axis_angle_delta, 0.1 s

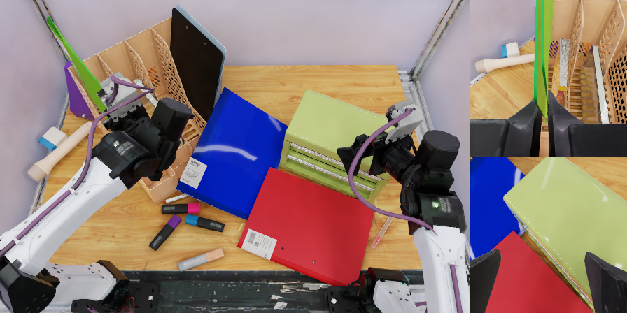R 284 -253 269, 86 42 -31, 40 -91 -12, 91. L 306 264 330, 74 65 -18, 66 -75 5, 5. Camera -167 7 972, 51 1 -86, 2 -100 -1

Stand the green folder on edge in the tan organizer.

right position: 0.0 0.0 0.0; rotation: -0.01 -0.90 0.44 0.1
left position: 0.1 -0.1 -0.9; rotation: 0.40 0.89 -0.22 0.3; gripper: 0.0
